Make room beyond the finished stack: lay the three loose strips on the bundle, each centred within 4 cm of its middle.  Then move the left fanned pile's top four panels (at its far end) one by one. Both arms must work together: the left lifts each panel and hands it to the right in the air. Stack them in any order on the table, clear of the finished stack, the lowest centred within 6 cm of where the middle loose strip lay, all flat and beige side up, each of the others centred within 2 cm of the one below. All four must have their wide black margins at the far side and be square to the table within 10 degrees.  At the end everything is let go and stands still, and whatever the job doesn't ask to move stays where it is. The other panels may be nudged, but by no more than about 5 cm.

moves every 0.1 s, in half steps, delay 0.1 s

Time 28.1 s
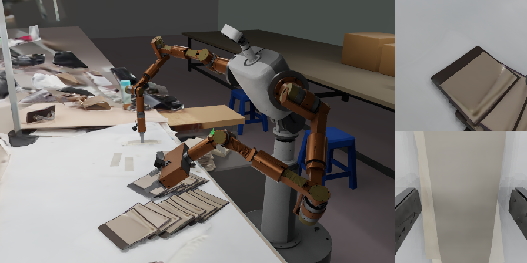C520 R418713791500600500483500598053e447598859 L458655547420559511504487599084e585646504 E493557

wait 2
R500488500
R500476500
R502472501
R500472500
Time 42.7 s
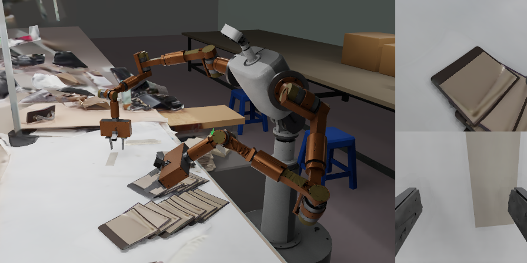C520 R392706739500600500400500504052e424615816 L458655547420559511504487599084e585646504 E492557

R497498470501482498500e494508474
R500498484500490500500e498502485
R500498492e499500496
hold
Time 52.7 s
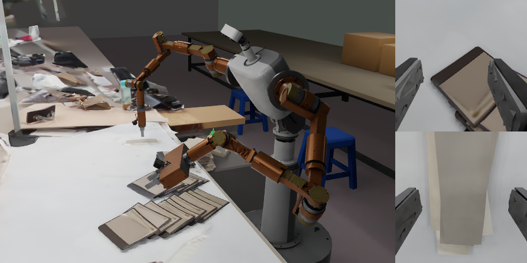C520 R419704792501600500483500598052e449592860 L458656547420559511504487599037e585647504 E492557

R500492500
R500492500
R500494500
hold
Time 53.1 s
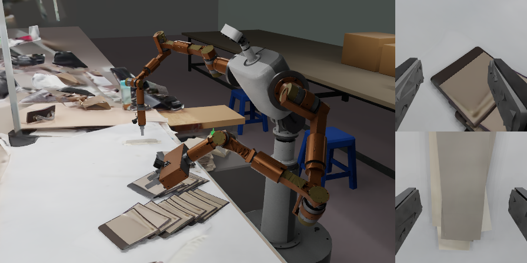C520 R419702792501600500483500599052e449591860 L458656547420559511504487599037e585647504 E492557

hold
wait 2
R503500490498500499500e497502497
R508504461491494494500e488512489
R514506423483488487500e475524477
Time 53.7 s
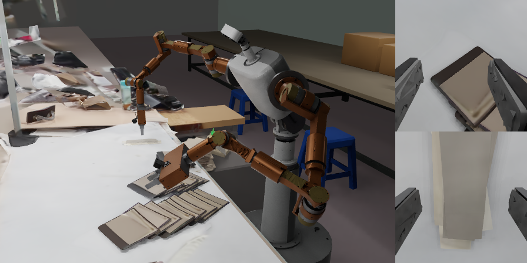C520 R419702790501600499482502598052e448592859 L458656547420559511504487599037e585647504 E492557

R520508390475486483500e466534464
R529504355466482481500e458546454
R538496326458480477500e455558443
R544486313453480475500e455568435
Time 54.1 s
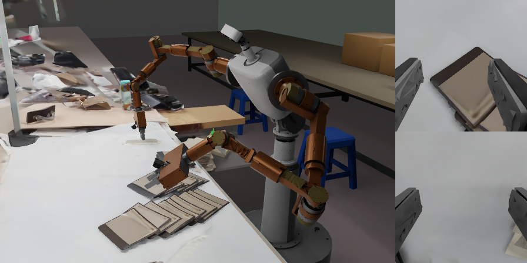C520 R424702765515596478472525593052e441600852 L458656548420559511505487599037e585647505 E492557

R546472297447480474500e455576426
R548454289443484473500e461584420
R545438291440488474500e470588416
R539426299439494474500e478590416
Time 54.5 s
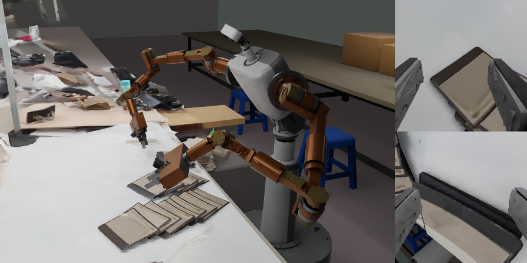C520 R433694721537576446469565569052e433616837 L458656548420559511505487599037e585647505 E492557

R529418315439500474500e488590417
R515418339444504477500e498586421
R504418356448508478500e503582422
R494426379454510478500e508574430
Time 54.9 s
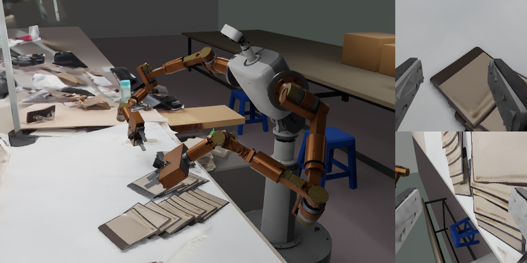C520 R437677683546538420482592534052e431634820 L458656547420559511505487599037e585647505 E492557

R488438402462512480500e512564437
R484450426469512484500e512552452
R486464451478510488500e511536466
R491480471487506493500e507522479
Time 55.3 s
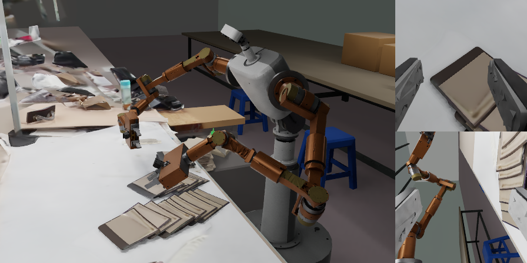C520 R434665664542510410496600509052e433646809 L458656547420559511505487599037e585647505 E492557

R497494489e502508490
hold
hold
hold
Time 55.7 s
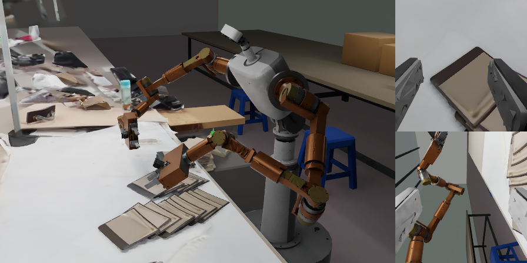C520 R433663662541505409498600505052e433648806 L458656547420559511505487599037e584647505 E492557

hold
L499508498503500497500e498500501
L492532490507498489500e491502502
L482562481513494481500e482504506
L478584474519492474500e473506508
L476598471524492469500e467506508
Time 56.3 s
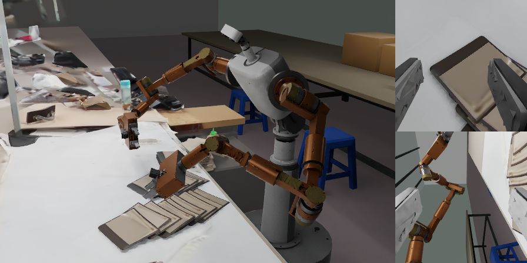C520 R433663662541505409498600505052e433648806 L455666544427567513500480598037e582648505 E492557

L476606471531490467500e460504510
L478604474536488466500e456504511
L479596478540486467500e451502512
L479584484543484470500e449500514
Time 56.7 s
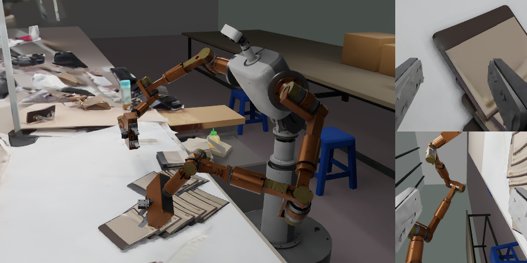C520 R433663662541505409498600505052e433648806 L451689538444579526484459590037e574649507 E492557

L479568486542484474500e451498514
L476552490541482477500e449496514
L471534491537482483500e453494513
L472522489534484488500e458494512
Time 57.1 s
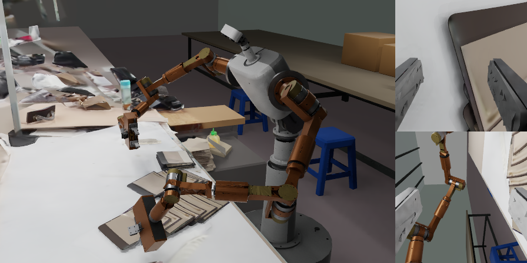C520 R433663662541505409498600505052e433648806 L447703535454577544464439571037e564649510 E492557

L476512490527486492500e466494510
L482504491520488495500e478496507
L487500495513494497500e484496506
L494500499e493498502
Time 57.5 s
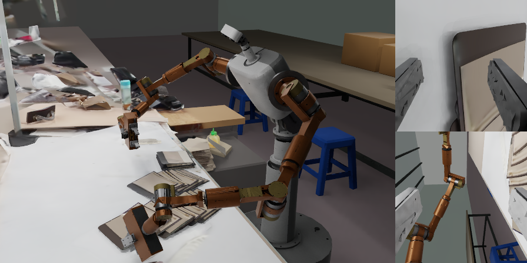C520 R433663662541505409498600505052e433648806 L442706533454571553455430555037e558648512 E492557

hold
hold
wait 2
L497500505
L493504511
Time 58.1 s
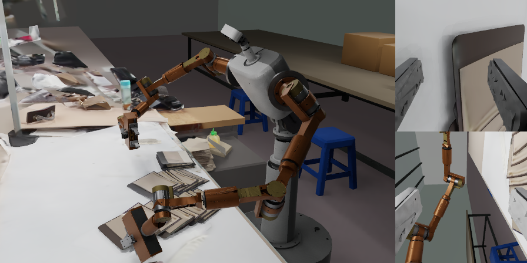C520 R433663662541505409498600505052e433648806 L442706533454571554454429554037e556647513 E492557

L493504513
L495504513
L495504511
L496504509
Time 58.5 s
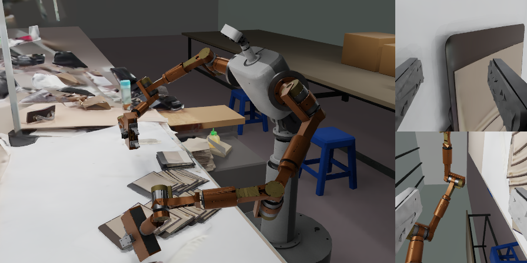C520 R433663662541505409498600505052e433648806 L440707535454571554454429554037e556648513 E492557

L494502507
L496502507
L497504505
L497506503
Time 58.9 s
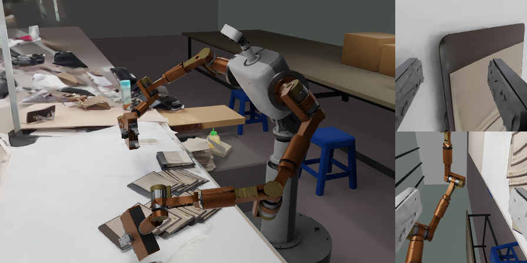C520 R433663662541505409498600505052e433648806 L440707537454571554454429554037e555648514 E492557

L499508504
L499508504
L499506504
L500506502
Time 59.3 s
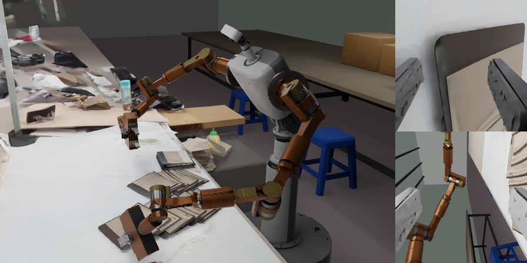C520 R433663662541505409498600505052e433648806 L439708538454570554455429554037e554649515 E492557

L500508500
L500508500
L500508500
L500508500
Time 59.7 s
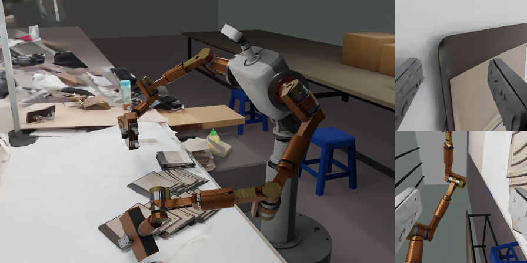C520 R433663662541505409498600505052e433648806 L439709538454570554455429554037e554649515 E492557

L500504500
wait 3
L500502500
L500506500
L500504500
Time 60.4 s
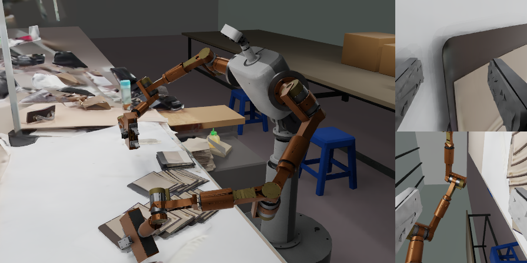C520 R433663662541505409498600505052e433648806 L439711538454570554455429554037e554650515 E492557

hold
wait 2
L500504500
L498506500
hold
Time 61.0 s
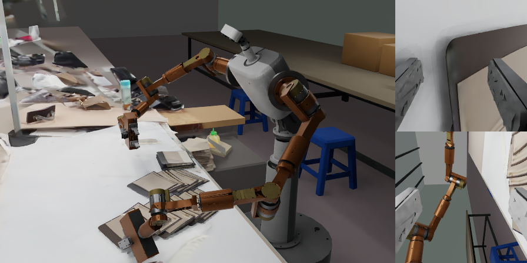C520 R433663662541505409498600505052e433648806 L439711538454571554455429554037e554650516 E492557

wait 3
L500502500
L500506500
hold
hold
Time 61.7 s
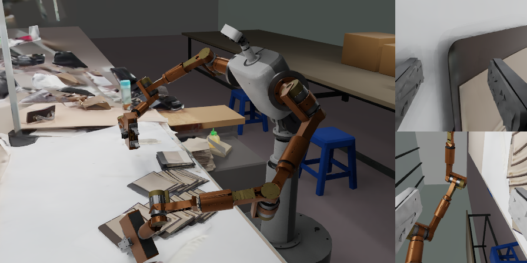C520 R433663662541505409498600505052e433648806 L438712538454570554455429554037e553650516 E492557

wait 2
L499496504
L497492505
L491496510
L486498515
L485498519
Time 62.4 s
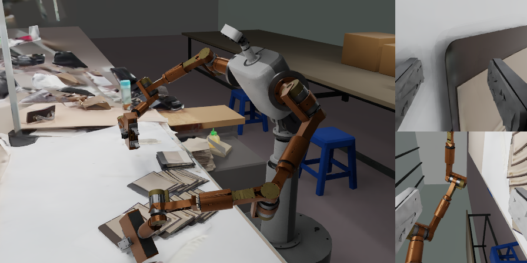C520 R433663662541505409498600505052e433648806 L438712539454571554455429554037e553651516 E492557

L485500519
L483500518
L483500518
L493494511507500506487
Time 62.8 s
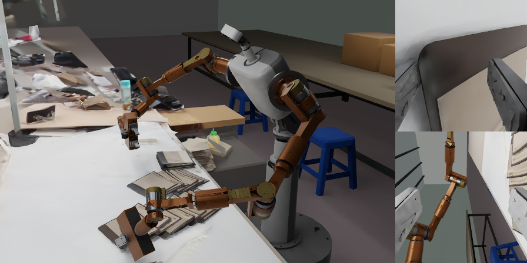C520 R433663661541505409498600505052e433648806 L435712543454570554455429554037e551651518 E492557

L502488501515500512487
L502486499521498516485
L501482496524498519488
L502478501526500521490
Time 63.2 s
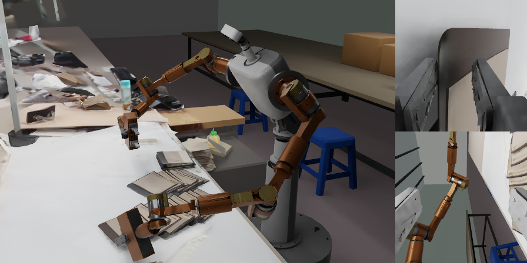C520 R433663662541505409498600505052e433648806 L434709543447559561462419545017e552654519 E492557

L501474502526500521492
L499474502523500516490
L497472503521500514493
L497482503510498509500
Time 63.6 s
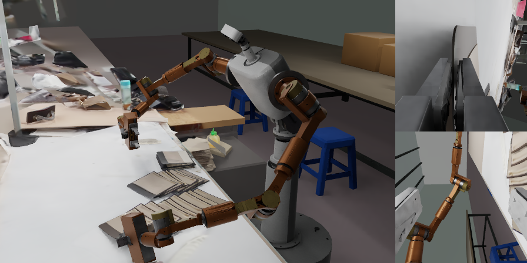C520 R433663662541505409498600505052e433648806 L434704543441540570475408531002e554659521 E492557

L499482504507498506500
L499474502509500506500
L498476499507500506500
L500476500505500503500
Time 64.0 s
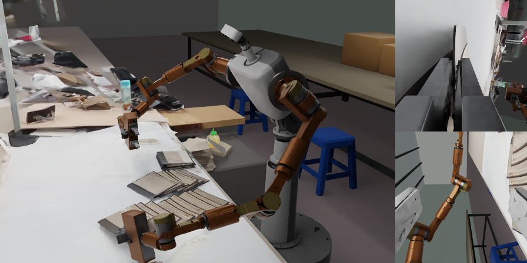C520 R433663662541505409498600505052e433648806 L434700544439532572479405525001e555660522 E492557

L500472500507500504500
L499470502507500506500
L500474500505500505500
L500488500
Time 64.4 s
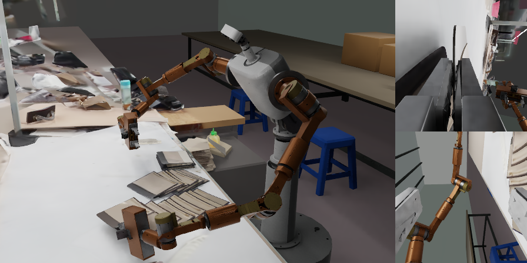C520 R433663662541505409498600505052e433648806 L433694544438527573483404521001e555660522 E492557

hold
hold
hold
L496490507e501498498
L483470527497502505500e500492494
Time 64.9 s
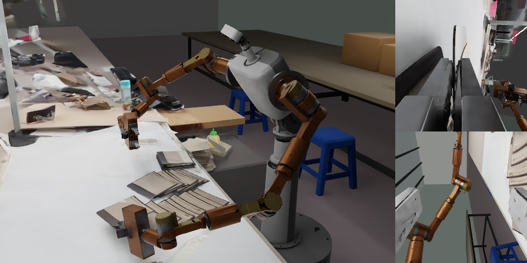C520 R433663662541505409498600505052e433648806 L433693545438526574484403520001e556660521 E492557

L471446557493504511500e498486491
L469424589492506514500e499482487
L477414620494508515500e500478485
L493414645496512514500e500476485
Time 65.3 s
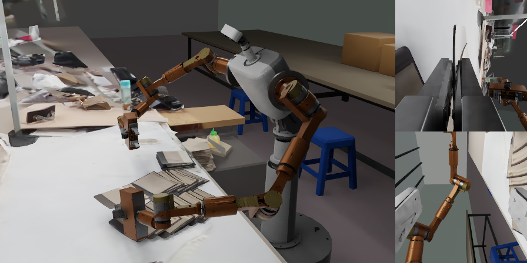C520 R433663662541505409498600505052e433648806 L428681559438524575492403525001e556658520 E492557

L514420663501514513500e498476485
L534434664504514509500e500478485
L553450654507514504500e502480486
L561460633508514502500e501482488
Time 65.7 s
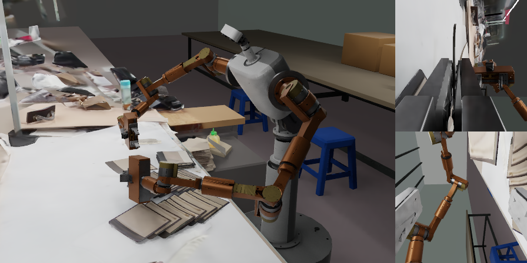C520 R433663662541505409498600505052e433648806 L433665593444518581502403523001e555653517 E492557

L554472601506510500500e500486492
L534484558504506499500e502492494
L513496520e501496498
hold
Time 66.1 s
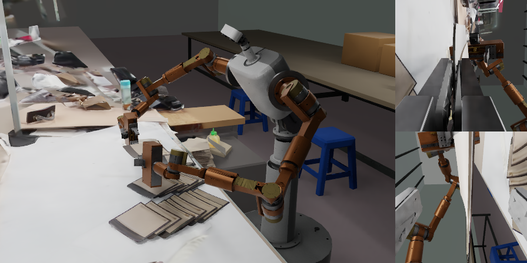C520 R433663662541505409498600505052e433648806 L442660612450515585504402519001e555650515 E492557

hold
hold
hold
R503502495500500500484
R507502487500500500484
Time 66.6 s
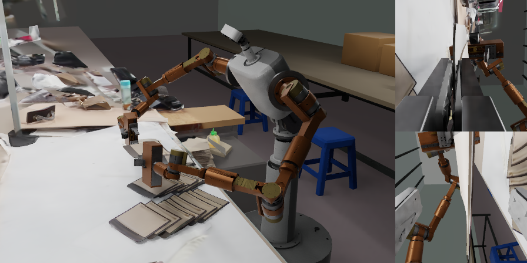C520 R433663661541505409498600505047e433649806 L442660612450515585504402519001e555650515 E492557

R510502486501500498494
R509502490e517532490
R507504489e519536490
R506508491
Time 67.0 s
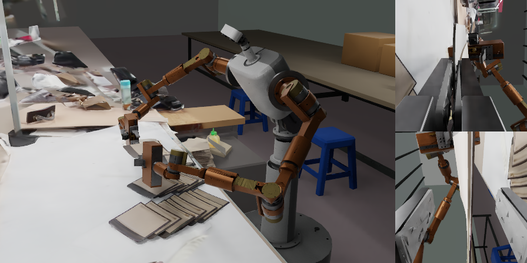C520 R434663659540505409499600505036e435651804 L442660612450515585504402519001e555650515 E492557

R506502493
R506500493500500500485
R504502493500500500485e510518492
R504502493501502498495e512520493
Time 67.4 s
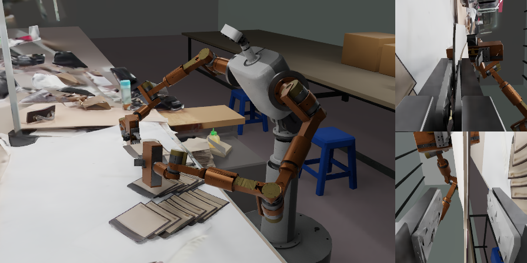C520 R436664657540505409499600505023e436654802 L442660612450515585504402519001e555650515 E492557

R506504493
R506504493
R504502493
R504500493
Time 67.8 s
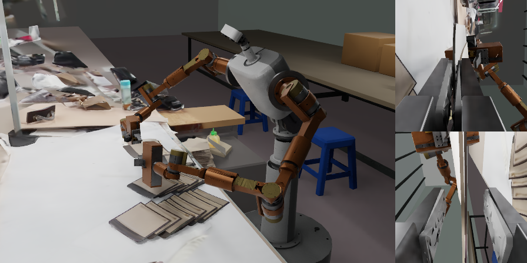C520 R437664656540505408500600505022e437657801 L442660612450515585504402519001e555650515 E492557

R504500493
R504502493
R503502495
R503502495
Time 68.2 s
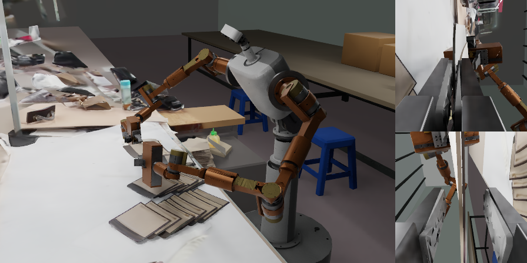C520 R438665655540505408500600505022e438657800 L442660612450515585504402519001e555650515 E492557

R503500497500500500478e505510495
R500500500500500500478
hold
hold
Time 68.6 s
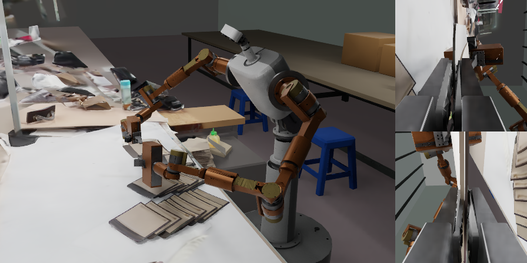C520 R438664654540504408499600504002e438658799 L442660612450515585503402518001e555650515 E492557

hold
hold
L500498500500500500535
L499498502500500500535
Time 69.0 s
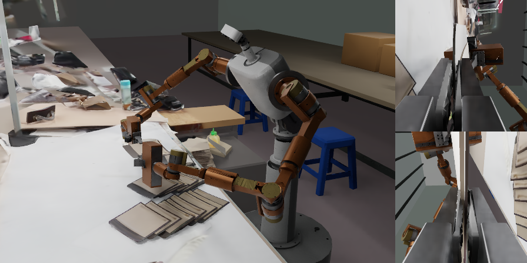C520 R438664654540504408500600505002e438658799 L442661612450515585503402519009e555650515 E492557

L500498500502498501518
hold
hold
hold
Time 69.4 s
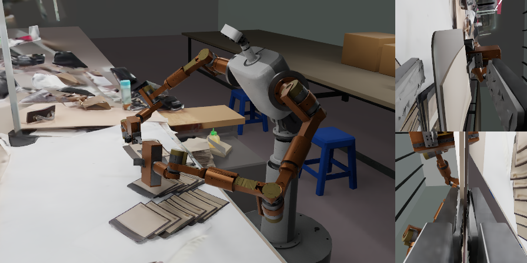C520 R438664654540504408500600505002e438658800 L441659611449514585504402519035e556650515 E492557

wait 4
R479524532504502501499e500496523
R427584615514506504499e506486582
R377638720523510506499e516466647
R415592658515506504499e512474603
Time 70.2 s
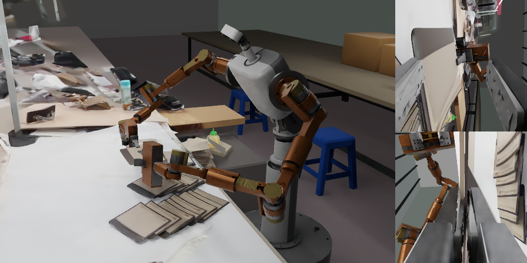C520 R429676670538511408498599511001e439656809 L442660610448514584504402519035e557650515 E492557

R420580692517506505499e516454610
R409580776522506510499e525422647
R430554691519506507499e516442597
R459520648513502507499e513448568
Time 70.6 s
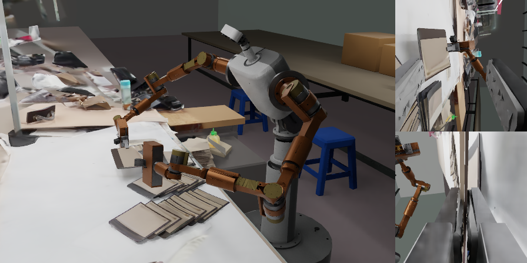C520 R410694715532526409493597525001e443645835 L442660611449514585504402519035e556650515 E492557

R470508633509500506499e512450559
R477506575508502502499e505470530
R497500512
hold
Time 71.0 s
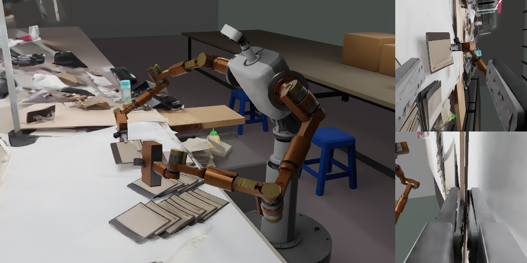C520 R405696736531532410490595531001e445638845 L442660612449514585504402519035e555650515 E492557

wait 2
R500512498
R500524498501500502499
R500528498503500503499
R500528500e510530492
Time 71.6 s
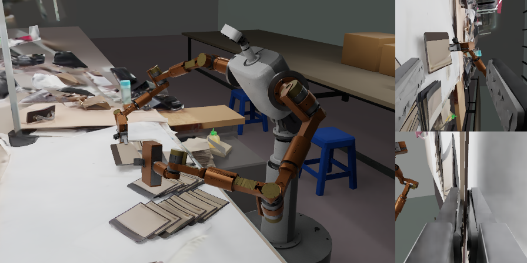C520 R405698736531532411490595531001e445640844 L442660612449514585504402519035e555650515 E492557

R500522500504500501499e512532493
R502526500516500504514
R500528500527500509509
R498516500517500506500
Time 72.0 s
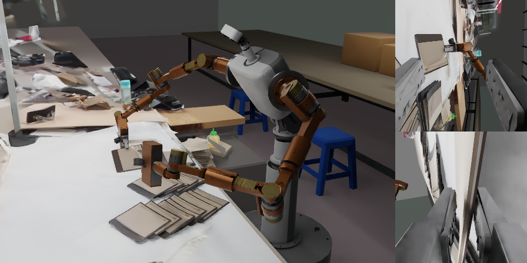C520 R406705736530541414488591539010e446642844 L442660612449514585504402519035e555650515 E492557

R498510500516500508505
R500518500526500511506
R498518500530498512507
R496518499530498512506
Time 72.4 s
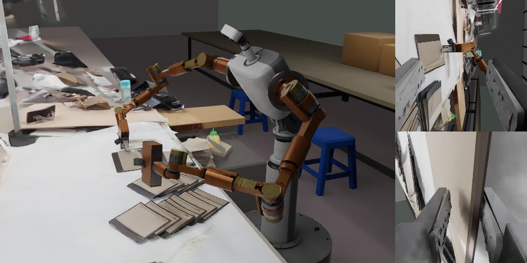C520 R406709736527557422483582554018e444636845 L442660612449514585504402519035e555650515 E492557

R499514498525500508505
R499510498521500507500
R495504511511500505509
R491498520501498502508
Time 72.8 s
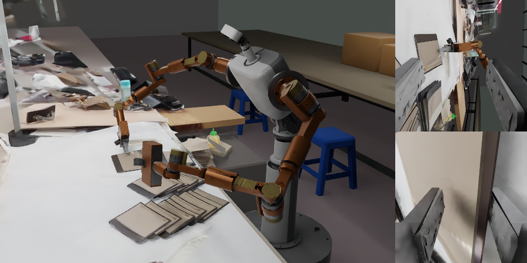C520 R405711736523570433478571567027e441631843 L442660612449514585504402519035e555650515 E492557

R489500526
R493500519
R495488513500500500509
R497478512500500500509
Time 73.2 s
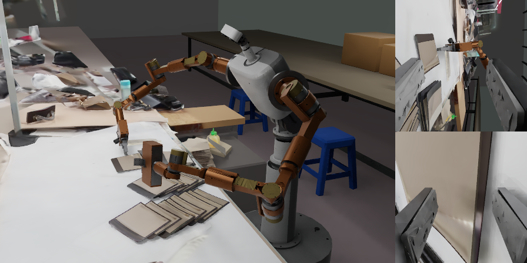C520 R404711740523571433477571567036e441629845 L442660612449514585504402519035e556650515 E492557

R495474513
R495474513
R495474511
R496484507
